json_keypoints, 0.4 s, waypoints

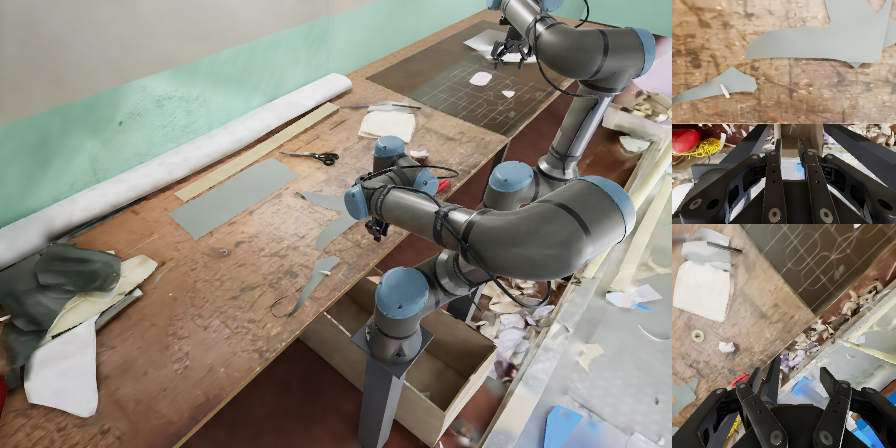R 246 -714 357, -1 0 -100, -70 -72 0, 87. L 200 105 116, 0 0 -100, 0 -100 0, 28. Camera -257 819 962, 48 -54 -69, -75 -67 0
{"right": {"points": [246.9, -713.8, 477.2, 283.5, -675.2, 357.0, 208.8, -752.3, 357.4]}, "left": {"points": [200.0, 105.1, 236.3, 200.0, 80.8, 116.3, 199.8, 128.9, 116.2]}}

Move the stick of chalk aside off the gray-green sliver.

{"right": {"points": [246.9, -713.8, 477.0, 283.5, -675.1, 356.8, 208.8, -752.5, 357.2]}, "left": {"points": [283.9, 247.2, 183.6, 293.1, 224.5, 63.7, 274.9, 269.0, 63.5]}}
